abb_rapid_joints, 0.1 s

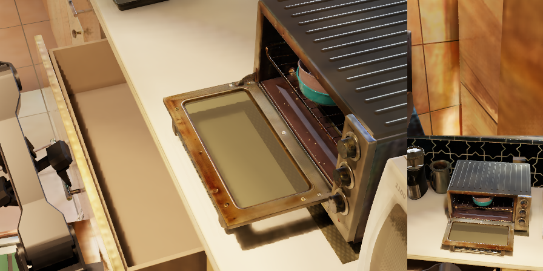R joints 103 149 88 -35 25 8, -18 396 -154, 43 -1 -90, 90 11 43, 86. Camera 73 -652 902, 17 73 -67, 97 -23 0
MoveAbsJ [103.1,149.0,87.6,-35.1,24.8,8.3], vmax, fine, tool0;
g_MoveTo 86.0;

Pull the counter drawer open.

MoveAbsJ [103.4,149.1,87.8,-35.4,24.6,8.9], vmax, fine, tool0;
g_MoveTo 85.7;
